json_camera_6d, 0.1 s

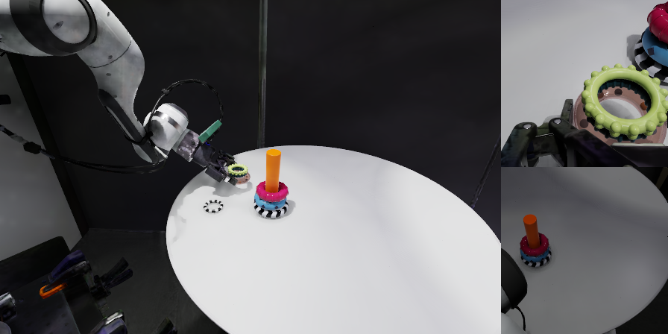R -37 32 890, 84 53 10, -18 44 -88, 86. Camera 500, -1 -88 -48
{"arm": {"position": [-0.037, 0.032, 0.890], "rotation": [0.507, -0.726, -0.466, -0.176, 0.441, -0.880], "gripper": 0.086}}

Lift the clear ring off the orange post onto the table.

{"arm": {"position": [-0.033, 0.040, 0.912], "rotation": [0.486, -0.725, -0.489, -0.159, 0.477, -0.864], "gripper": 0.046}}
